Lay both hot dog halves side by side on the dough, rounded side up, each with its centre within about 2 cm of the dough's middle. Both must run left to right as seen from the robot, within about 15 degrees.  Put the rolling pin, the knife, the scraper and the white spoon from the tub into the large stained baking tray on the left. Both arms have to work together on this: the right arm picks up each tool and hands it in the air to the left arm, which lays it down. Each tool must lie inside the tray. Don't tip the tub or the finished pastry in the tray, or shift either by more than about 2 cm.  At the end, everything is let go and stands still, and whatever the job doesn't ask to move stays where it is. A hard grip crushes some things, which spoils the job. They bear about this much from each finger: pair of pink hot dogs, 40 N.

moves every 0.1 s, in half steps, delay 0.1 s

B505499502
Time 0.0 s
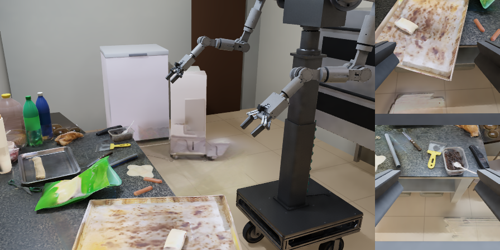C520 R468624799432568473461498592074e595576857 L560633597428566477467496594075e695579642 E500548

B510499501
B514498501
B518498501
B519497501
B520497501
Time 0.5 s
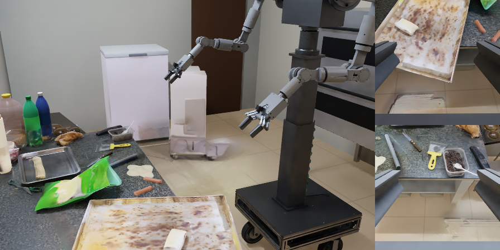C520 R465624798432568473461498592074e593576856 L558633596428566477466496594075e693579641 E500548

B520496501
B520496500
B520496500
B520496500
B520497501
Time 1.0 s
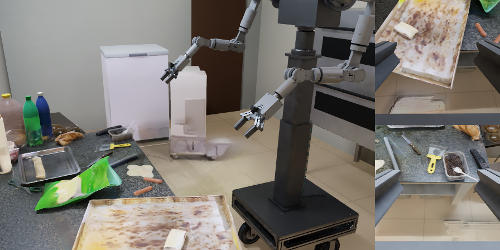C520 R459624796432568473461498592074e587576854 L552633594428566477466496594075e687579640 E500548

B520497501
B520497500
B520496500
B520496501
B520496501
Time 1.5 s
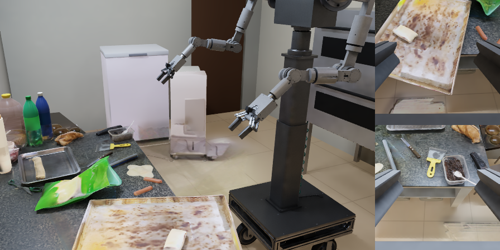C520 R453624794432568473461498592074e581576852 L546633592428566477466496594075e681579638 E500548

B520496500
B520496500
B520496501
B520496501
B520497500
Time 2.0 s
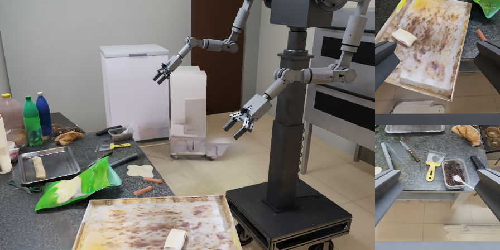C520 R447624792432568473461498592074e574576850 L540633590428566477466496594075e675579636 E500548

B520497500
B520497501
B520496501
B520496500
B520496500
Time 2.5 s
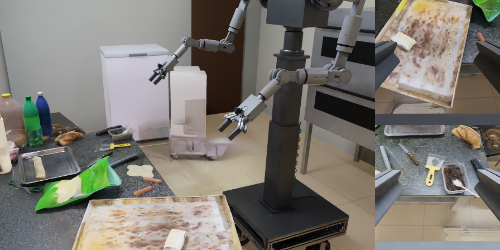C520 R441624790432568473461498592074e568576848 L535633588428566477466496594075e669579634 E500548

B520496500
B520496500
B520496501
B520496501
B520497501
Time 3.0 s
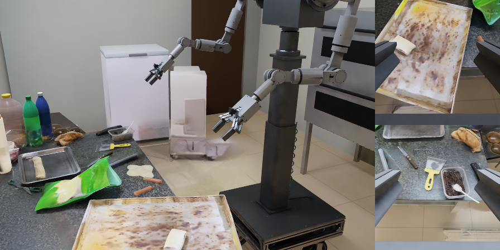C520 R435624788432568473461498592074e562576847 L529633587428566477466496594075e663579633 E500548

B520497500
B520497500
B520496501
B520496500
B520496500
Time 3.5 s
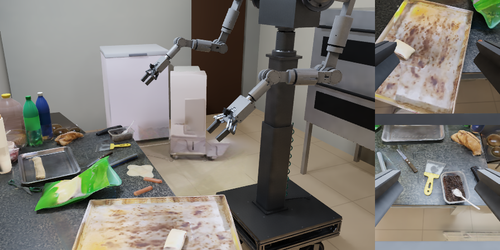C520 R429624786433568473461498592074e556576845 L523633585428566477466496594075e657579631 E500548

B520496501
B520496500
B520496500
B520497501
B520497501
